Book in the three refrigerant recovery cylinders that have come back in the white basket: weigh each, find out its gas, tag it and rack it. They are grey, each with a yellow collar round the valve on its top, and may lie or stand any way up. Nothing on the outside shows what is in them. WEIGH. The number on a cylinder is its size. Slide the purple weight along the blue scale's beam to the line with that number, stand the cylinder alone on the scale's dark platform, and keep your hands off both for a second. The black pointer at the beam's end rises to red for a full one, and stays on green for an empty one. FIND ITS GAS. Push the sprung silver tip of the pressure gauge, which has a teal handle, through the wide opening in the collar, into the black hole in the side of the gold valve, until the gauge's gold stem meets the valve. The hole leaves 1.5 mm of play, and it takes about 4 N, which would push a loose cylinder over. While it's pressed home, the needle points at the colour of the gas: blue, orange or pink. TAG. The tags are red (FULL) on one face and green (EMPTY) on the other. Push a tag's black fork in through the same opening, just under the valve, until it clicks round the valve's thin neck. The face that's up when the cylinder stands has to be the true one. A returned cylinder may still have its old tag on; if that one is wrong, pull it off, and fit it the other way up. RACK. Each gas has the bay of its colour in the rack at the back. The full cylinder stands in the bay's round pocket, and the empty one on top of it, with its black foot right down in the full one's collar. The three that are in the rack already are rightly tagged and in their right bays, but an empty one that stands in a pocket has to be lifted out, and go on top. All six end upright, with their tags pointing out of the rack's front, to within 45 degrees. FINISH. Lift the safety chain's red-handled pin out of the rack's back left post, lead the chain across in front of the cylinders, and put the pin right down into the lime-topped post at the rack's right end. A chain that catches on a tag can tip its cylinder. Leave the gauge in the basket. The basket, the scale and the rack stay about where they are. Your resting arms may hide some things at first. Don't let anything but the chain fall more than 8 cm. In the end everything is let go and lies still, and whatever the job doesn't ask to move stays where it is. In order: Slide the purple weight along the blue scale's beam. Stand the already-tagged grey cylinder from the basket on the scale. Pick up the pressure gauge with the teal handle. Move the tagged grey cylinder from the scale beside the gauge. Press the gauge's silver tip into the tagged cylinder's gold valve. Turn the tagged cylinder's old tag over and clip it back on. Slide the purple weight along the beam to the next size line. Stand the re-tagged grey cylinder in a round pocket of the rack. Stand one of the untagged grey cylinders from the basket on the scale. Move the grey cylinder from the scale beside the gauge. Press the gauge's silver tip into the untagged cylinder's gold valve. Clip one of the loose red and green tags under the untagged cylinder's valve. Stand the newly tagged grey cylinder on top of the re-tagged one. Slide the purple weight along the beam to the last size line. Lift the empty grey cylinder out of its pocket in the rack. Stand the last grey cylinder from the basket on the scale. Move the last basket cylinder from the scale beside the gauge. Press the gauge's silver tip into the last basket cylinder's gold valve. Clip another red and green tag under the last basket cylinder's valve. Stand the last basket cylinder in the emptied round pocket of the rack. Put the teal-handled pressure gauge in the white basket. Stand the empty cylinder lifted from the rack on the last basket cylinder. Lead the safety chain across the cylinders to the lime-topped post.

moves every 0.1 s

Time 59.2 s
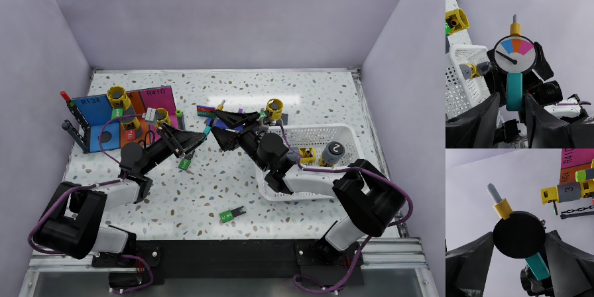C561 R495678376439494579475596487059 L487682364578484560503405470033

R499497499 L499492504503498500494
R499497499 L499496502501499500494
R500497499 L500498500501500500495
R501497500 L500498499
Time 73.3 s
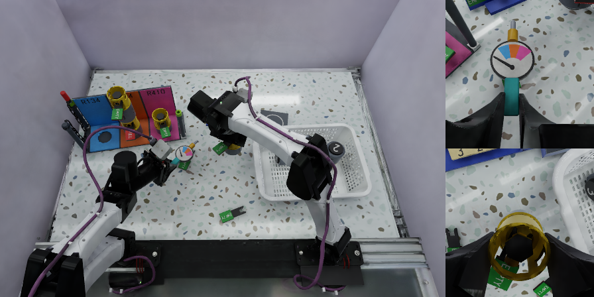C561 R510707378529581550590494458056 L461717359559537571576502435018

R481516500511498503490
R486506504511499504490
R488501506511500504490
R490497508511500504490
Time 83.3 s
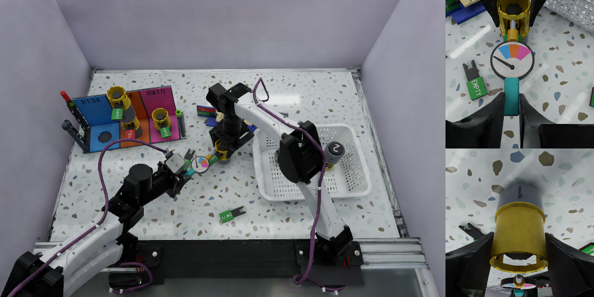C561 R501728376499600500568501427056 L474717350568533566569503428018

R501500499500500500487 L501511498
L501513497
L500514497
L499513497
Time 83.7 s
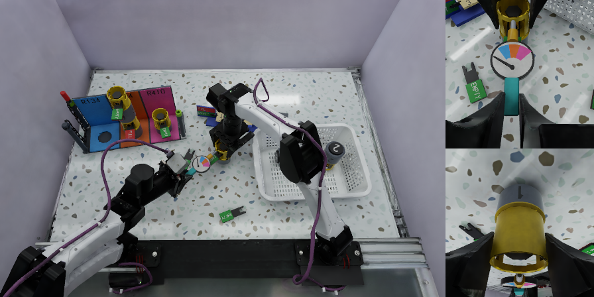C561 R501727376499600500568501427056 L475718350568533566569503427018

L498512497
L498511496
L498511496
L498512495
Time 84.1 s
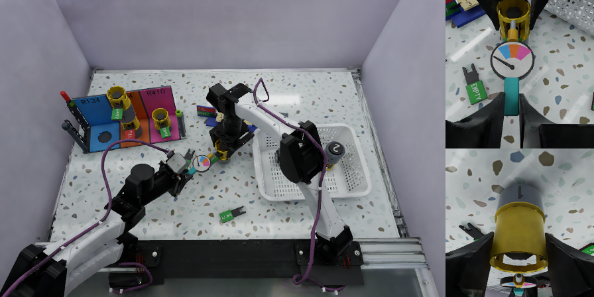C561 R501727376499600501568501427056 L475718351568532566569503428018

L498512495
L498511495
L499506497
hold
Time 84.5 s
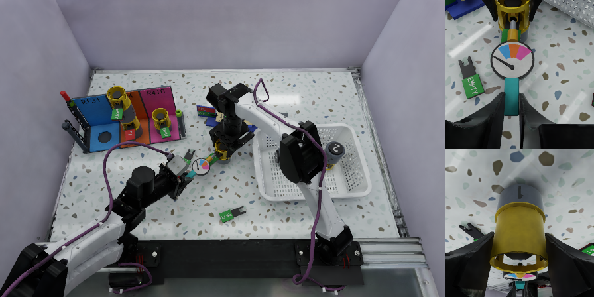C561 R501727376499600501568501427056 L474721349567534566570502428018

hold
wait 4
L502500503499501500490
L503500505498501501490
L504499505
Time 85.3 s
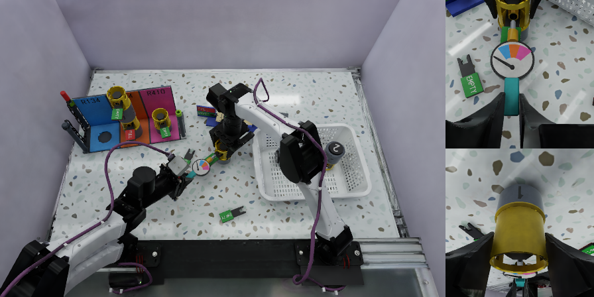C561 R501727376499600501568501427056 L474723349566537565570501428018

L505496507498502501490
L507491510499502500490
L508491510
L506492507
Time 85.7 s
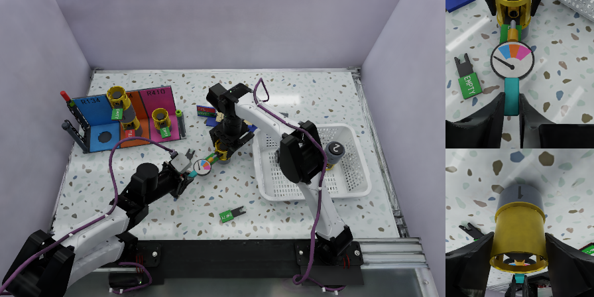C561 R501727376499600501568501427056 L475723351566539564569500428018

L504493504
L503493503
L503493503
L503493503
L503493503
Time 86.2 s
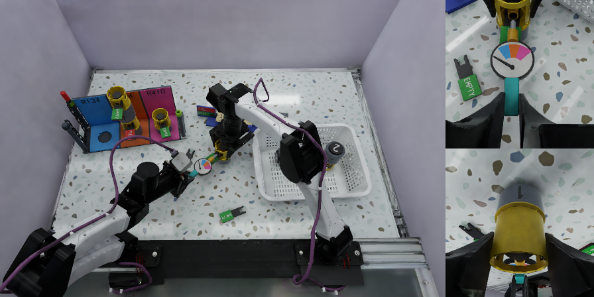C561 R501727376499600501568501427056 L476723351566539564569500428018

L503494502
L501497500
hold
L499502499
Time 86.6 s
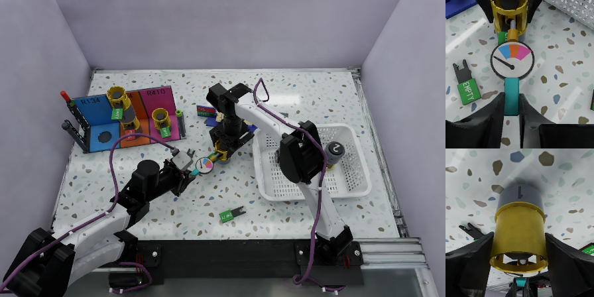C561 R501727376498600501568501427056 L477721351568538562568499426018

hold
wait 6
L499499502
L498499504501498500490
L498499503
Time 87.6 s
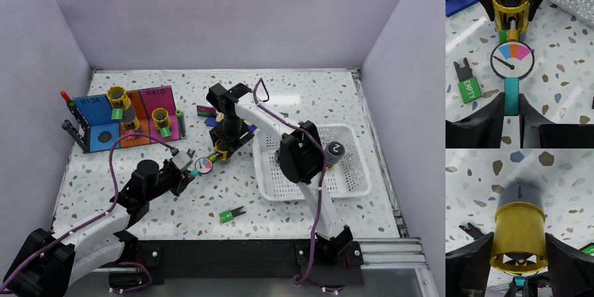C561 R501727376498600501568501427056 L476722351567539563568500427018

L499499502
L500499502
L499499502
L499499502
L499499502
L499499502
L500499502
hold
